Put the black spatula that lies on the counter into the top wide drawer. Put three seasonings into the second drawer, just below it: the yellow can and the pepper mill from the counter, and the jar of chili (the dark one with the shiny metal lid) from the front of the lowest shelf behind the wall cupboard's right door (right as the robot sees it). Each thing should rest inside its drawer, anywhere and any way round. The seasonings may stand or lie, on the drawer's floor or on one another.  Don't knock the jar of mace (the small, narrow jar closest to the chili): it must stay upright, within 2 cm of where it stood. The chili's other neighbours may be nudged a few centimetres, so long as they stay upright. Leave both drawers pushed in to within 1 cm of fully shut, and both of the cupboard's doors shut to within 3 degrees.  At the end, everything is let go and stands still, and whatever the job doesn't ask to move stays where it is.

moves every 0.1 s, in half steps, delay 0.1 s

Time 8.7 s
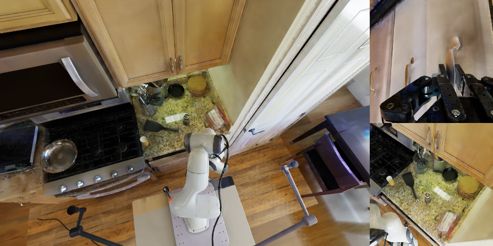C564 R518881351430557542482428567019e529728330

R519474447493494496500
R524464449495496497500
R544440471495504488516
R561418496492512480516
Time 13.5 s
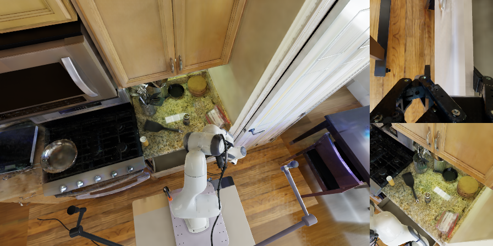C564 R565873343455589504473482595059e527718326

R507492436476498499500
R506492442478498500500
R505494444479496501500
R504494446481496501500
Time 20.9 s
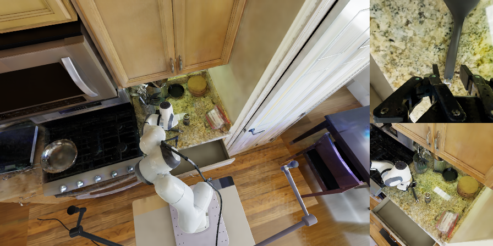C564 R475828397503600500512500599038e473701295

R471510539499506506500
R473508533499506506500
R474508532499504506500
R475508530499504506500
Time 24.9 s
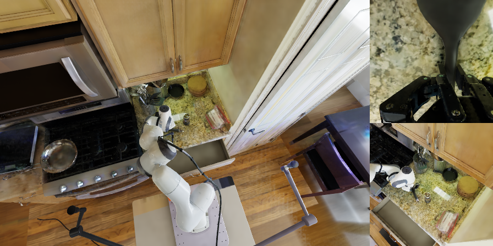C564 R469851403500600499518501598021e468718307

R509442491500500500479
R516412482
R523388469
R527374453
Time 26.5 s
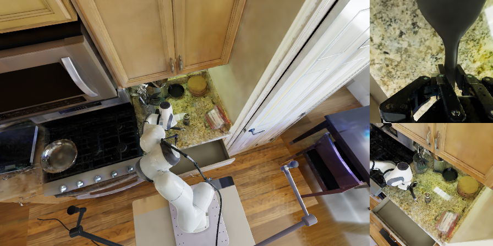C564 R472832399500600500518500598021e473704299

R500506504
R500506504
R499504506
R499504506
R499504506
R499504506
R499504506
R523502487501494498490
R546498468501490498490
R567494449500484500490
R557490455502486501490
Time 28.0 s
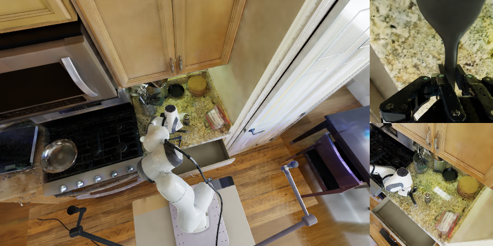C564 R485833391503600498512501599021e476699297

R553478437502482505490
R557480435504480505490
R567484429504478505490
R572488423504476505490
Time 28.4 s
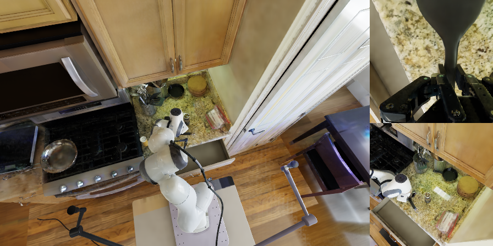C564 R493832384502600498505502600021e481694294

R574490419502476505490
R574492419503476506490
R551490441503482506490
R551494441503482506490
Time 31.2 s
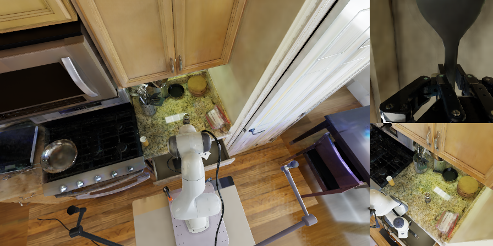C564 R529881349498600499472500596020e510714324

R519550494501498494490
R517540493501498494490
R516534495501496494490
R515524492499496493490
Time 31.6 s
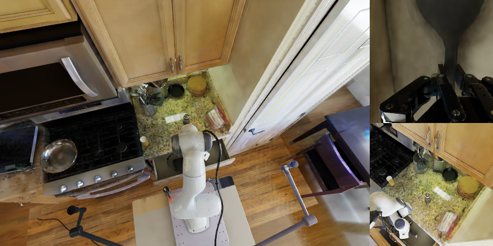C564 R530888350497600500472499596021e512721328

R515522492499498493490
R515520490499498493490
R515520488499498493490
R515522488499498493490
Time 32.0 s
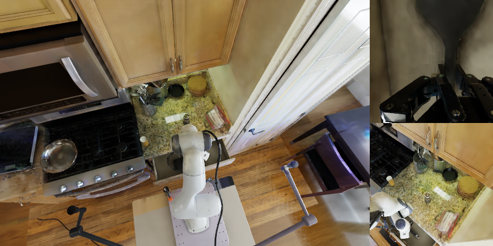C564 R530891350497600500472499596021e512724329

R516518486499498493490
R516514486499498493490
R515508488499498493490
R517504489499498493490
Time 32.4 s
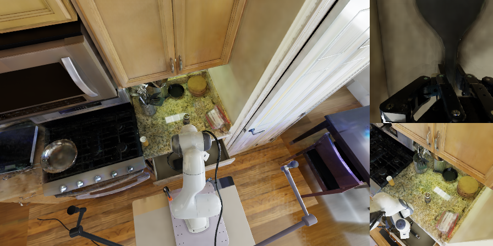C564 R530893350497600500472499596021e512726330

R517502489499498493490
R516502486497498492490
R515502488498496495490
R510502489
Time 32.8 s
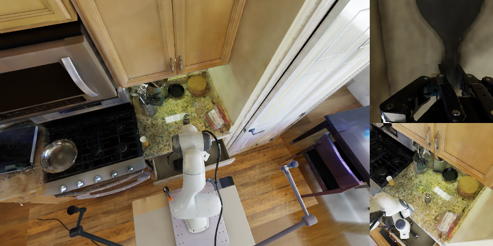C564 R531893349499600500472499596021e512727330

R505502496
hold
hold
hold
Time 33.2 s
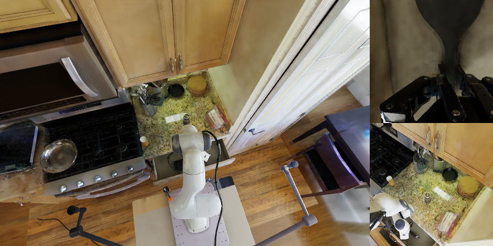C564 R532893348500600500471500596020e512727330

hold
hold
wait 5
R498500499500500500519
R498500499500500500519
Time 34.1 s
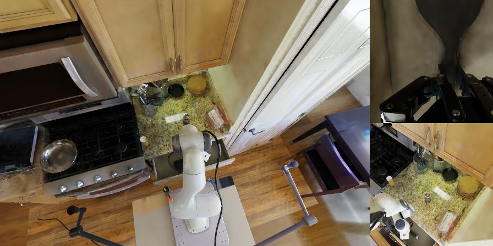C564 R532893349500600500471500596020e512727330

R498500499500500500519
R498500499500500500513
R500464500
R501426498
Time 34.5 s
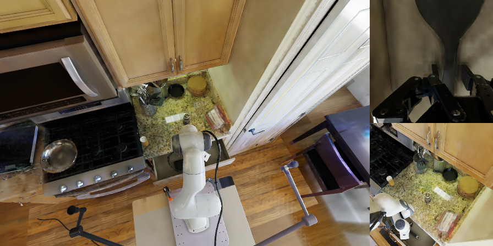C564 R532893349500600500471500596040e513726330

R525392495501502507493
R547364488502502514493
R567350479502504522487
R579346469501504528493
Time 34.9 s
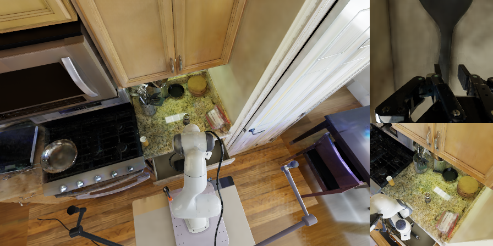C564 R537884351500600501468499595032e516718326

R587358455501506532487
R587370446500504534493
R579400440500504534489
R570428440500502534495
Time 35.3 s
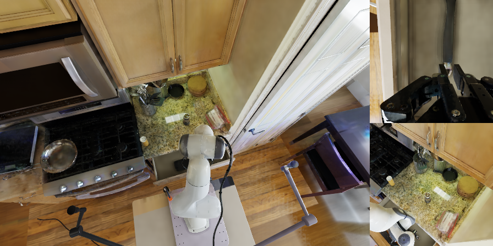C564 R554866349489599504469493595018e525702316

R560448441499498531500
R558464445500496530500
R561470448500496530500
R564474455501496528500
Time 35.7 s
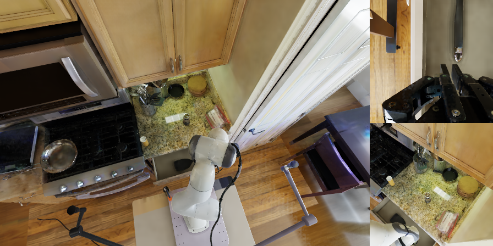C564 R568860342476597506471487595013e535697309

R569474459501494528491
R571476458501494528491
R573480459500494530492
R576494458499494529500
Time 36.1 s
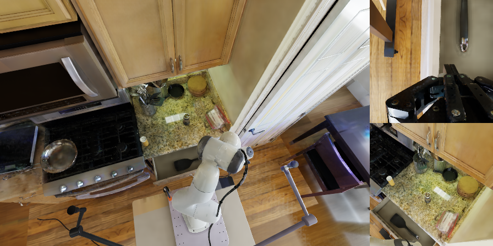C564 R580856337466594509471481594004e544697306

R578506459499494529500
R572516461497494528500
R553546471493494521490
R535570480492494516496
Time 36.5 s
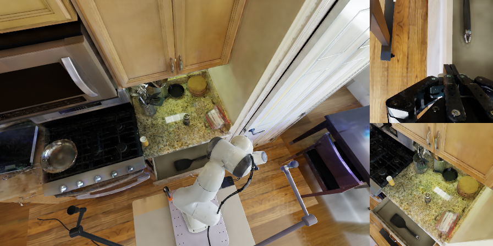C564 R593856333456589512472474593003e554702305

R513568489492494511497
R502580496492496511500
R498584504493498510500
R500566504495500509500
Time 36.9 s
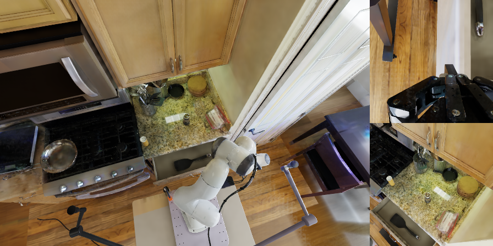C564 R598867331453588508471475592000e561712308

R495544518496500507500
R488520532
R478506559509502509500
R470502579519502512500
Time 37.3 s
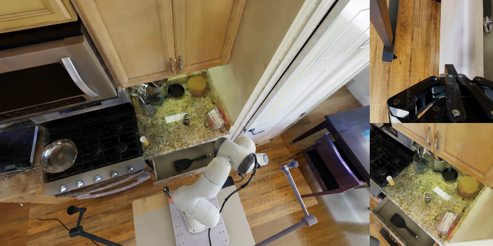C564 R598873334452587508470475592000e564718311

R464504590530502516500
R459506609537502519500
R460504599533502519500
R459504600536502521500
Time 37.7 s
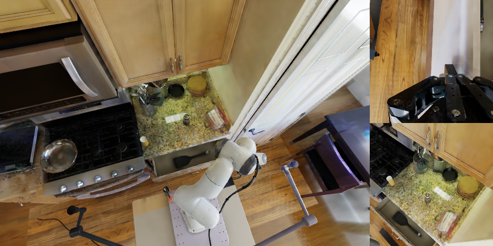C564 R596875344449584519471462588000e567720310

R458506602538500522500
R463504584533500519500
R463506589536500521500
R460508594541500521500
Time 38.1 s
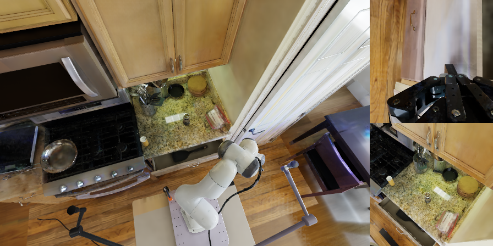C564 R592876356444576533473446580000e572725308

R464506578533500519500
R463508584536500521500
R461508592541498521500
R465504574533498519500
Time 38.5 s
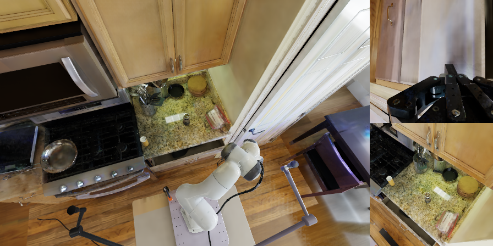C564 R589877366440565546477431568000e577731306

R465506576535498519500
R466506573534498518500
R466506570534498518500
R469504554523498517500
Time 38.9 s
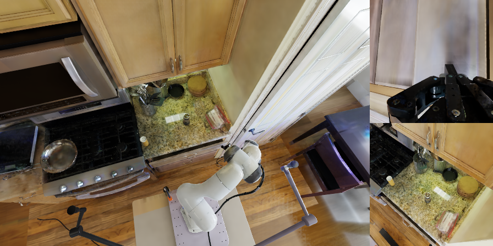C564 R586879376437553556480419555000e581739304

R472502549515498515500
R473500542511498513500
R472496540510498512500
R472494540508498511500
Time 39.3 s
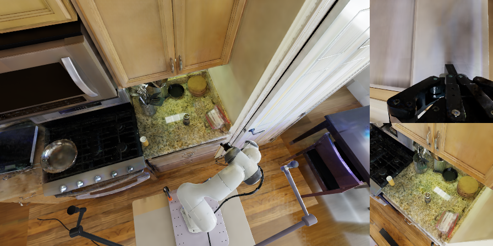C564 R585880381435546560483414548000e582745303

R474494532506498510500
R474494529504498509500
R474494527502498510500
R474494527502498510500
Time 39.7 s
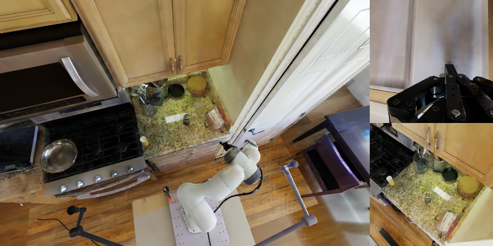C564 R584880385435544562483412545000e582747304

R474494529500498509500
R474494525500498509500
R475494521498498508500
R475494518498498508500
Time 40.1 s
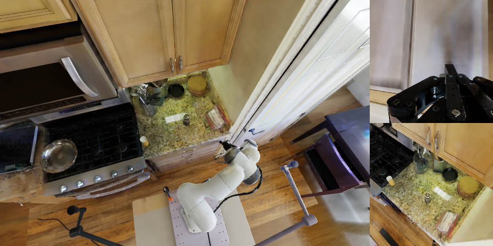C564 R584880386435543562484412544000e582748304

R476494515498498508500
R475496514498498508500
R475496514498496508500
R476496512498496508500
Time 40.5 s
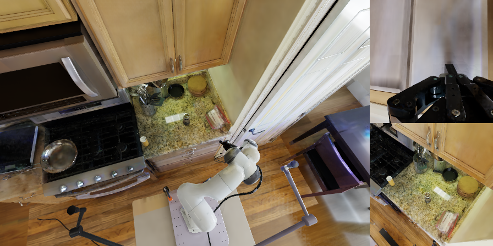C564 R584880387435543563484412544000e582748304

R479496509496496507500
R484498505497498505500
R491500500495498504500
R493498501
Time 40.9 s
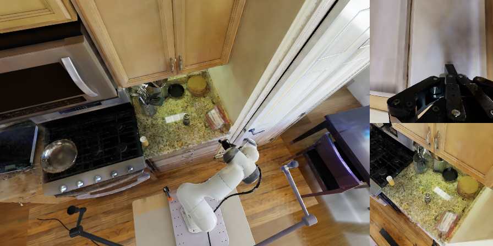C564 R582879388434542562485411544000e581749305

R493498501
R493500501
R493500501
R496500500
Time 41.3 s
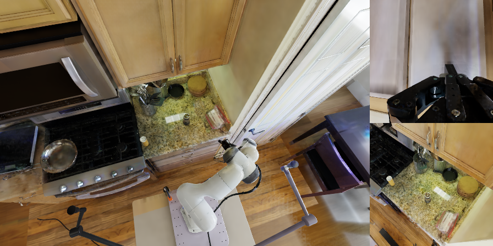C564 R582879388433542562486412545000e581749305

R496500500
R496500500
R496500500
R496500500
R496500500
R496500500
R496500500
R496500500
R496500500
R491514475500498500514
R486530450498498499510
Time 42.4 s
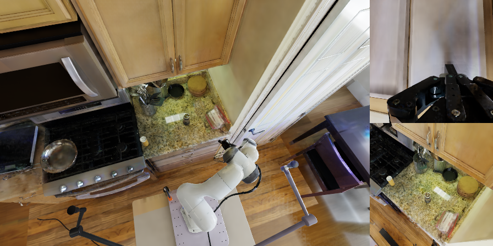C564 R581879388433542561487412545001e581749305

R483540430498498499508
R467554426496496498508
R458562426493496496507
R452566432491496495509
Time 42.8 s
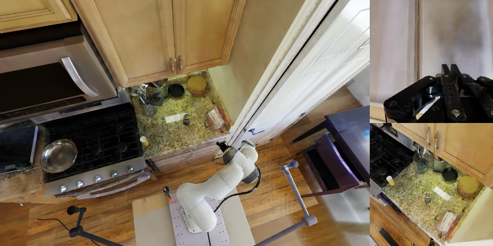C564 R577885383431541560488412547013e581751305

R447572438490494493511
R444576443489494490508
R444576448488494489507
R442576451489494490508
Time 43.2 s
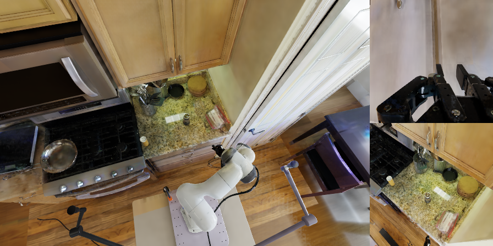C564 R567894377429543556489414551027e580756307

R442574451489496490508
R443572454491496491506
R441568453493496492505
R437564451496498491506
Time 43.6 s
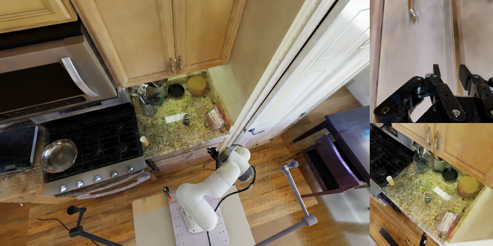C564 R556904373427546551487417555035e577761309

R436560453496498491505
R432554453500498491500
R428550451502498492500
R428544453505500491500
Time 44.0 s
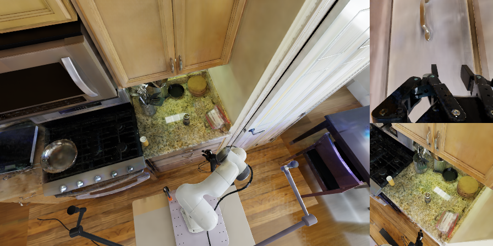C564 R545912369426546550487418556041e575766311

R426542452505500491507
R426540452506500492507
R425538454506500492506
R423536457506500492500e490522502
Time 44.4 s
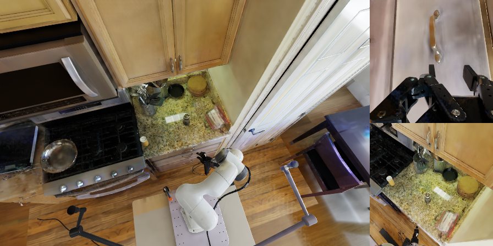C564 R532918365426545551487417554048e573771311

R421532461505500491500e488520505
R430526466503498490500
R436518471500496491500
R447512477500496491500
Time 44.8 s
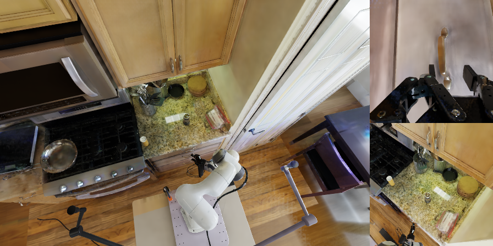C564 R520922362427543553488416553048e571776312

R458508480500498491500
R472506481501498489500e489490512
R485508485501498489490e486492513
R492512489498496490490
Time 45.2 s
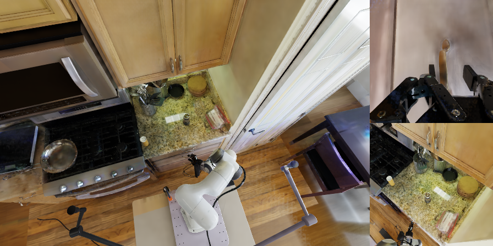C564 R512923363427543553489415552046e568778313

R497512492500496491491
R504514493500496491500
R507516495500496491488
R507518495499498493488e483502511
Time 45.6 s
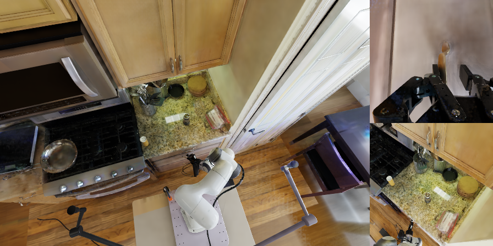C564 R510924364427543553487416552037e566778315

R507520499499498493488e479504514
R505516496499498493495
R504510493498496495500
R505506494
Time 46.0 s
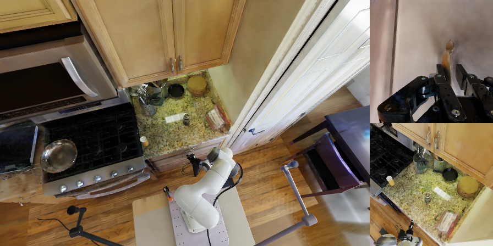C564 R510926364427545552486416552025e563779316

R509502496
R509502496
R509502496
R509500496
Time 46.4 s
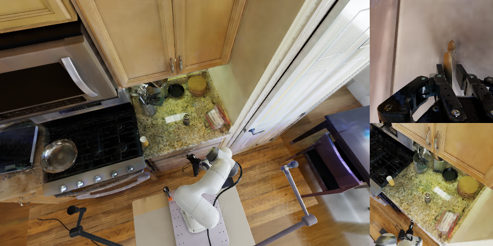C564 R510926364427545552485416552025e563779317

R507500495
R504500493
R502500492
R501498494
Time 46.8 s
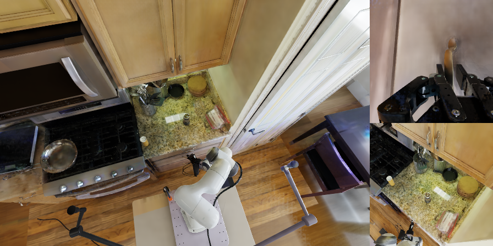C564 R511927364428546552484416552025e563779317

R501498494
R498498495
R498498495
R498498495
R498498495
R499498497
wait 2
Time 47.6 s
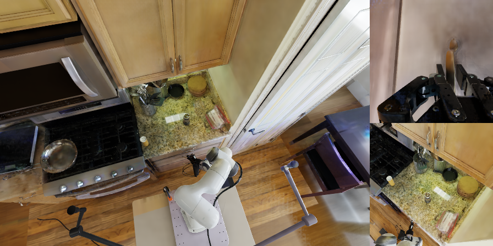C564 R511927364428546551484416552025e563779317

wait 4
R500498500500500500474
R499500497500500500474
R499500497500500500476
R501502498500500500486
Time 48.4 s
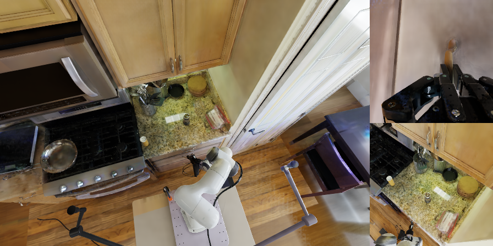C564 R511926364428546551484416552013e563779317

R509502471496498500487
R516502443490494502487e496484507
R524502415486490502487e500478509
R530502391480488503490
R530502396478490502490
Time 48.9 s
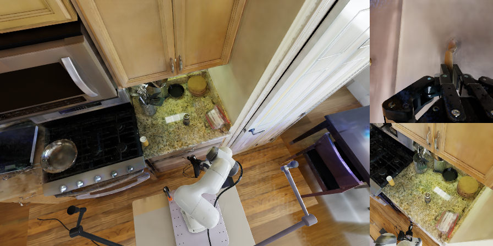C564 R512926360427547549483417554013e563777317

R527502410478492500490
R517502437484494501514
R511502463488494501506
R506502480493494501506
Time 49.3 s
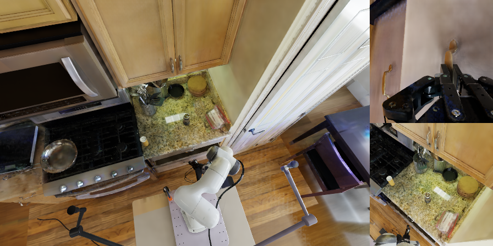C564 R516927349426551544482422560016e563775318

R500500491495494502500
R498492483496494503500
R499484472496494503500
R509474471
